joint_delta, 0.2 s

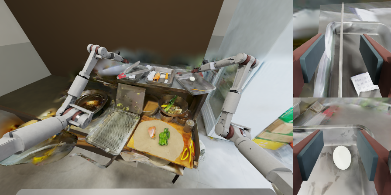R joints 159 -84 -74 -76 11 93 -24, 843 -381 465, 81 17 -56, 21 -98 1, 41. L joints -151 -94 113 -72 -17 68 -5, 939 176 509, 80 -35 -48, -40 -92 -1, 42. Torso joints 620. Base. Head 0 38. Camera 112 -1 787, 78 0 -62, 0 -100 0

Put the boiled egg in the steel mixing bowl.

R497506506502519503482513 L500500500500500500500501 B500500500 E500499
